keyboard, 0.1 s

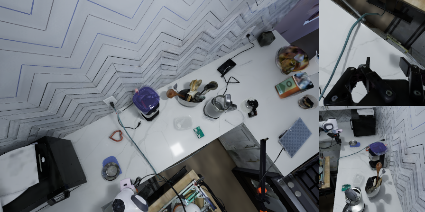R -146 1201 -190, 15 98 13, -44 18 -88, 65. Camera 1348, 0 95 30, 100 0 0

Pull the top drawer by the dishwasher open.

> a5 f9 s11 i1 q3 l2 x7
